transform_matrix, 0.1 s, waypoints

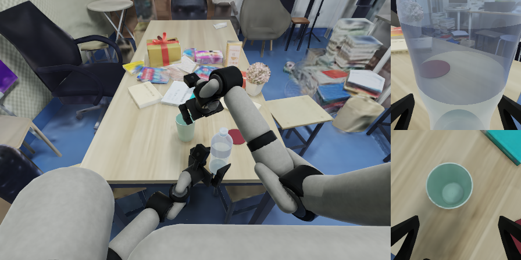R 577 63 164, 48 28 -83, 52 -85 1, 90. L 458 -14 70, 65 -75 -8, -76 -66 -1, 89. Base. Camera 63 60 606, 70 1 -71, 1 -100 0
right matrix: 0.706 0.521 0.480 0.577 0.441 -0.853 0.279 0.063 0.555 0.014 -0.832 0.164; gripper: 0.090
left matrix: 0.046 -0.755 0.654 0.458 -0.065 -0.655 -0.752 -0.014 0.997 -0.008 -0.080 0.070; gripper: 0.089
base: 0.000 0.000 0.000

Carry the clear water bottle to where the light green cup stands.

right matrix: 0.716 0.524 0.460 0.575 0.449 -0.851 0.271 0.069 0.534 0.013 -0.845 0.155; gripper: 0.089
left matrix: 0.046 -0.756 0.653 0.459 -0.065 -0.655 -0.753 -0.017 0.997 -0.008 -0.080 0.070
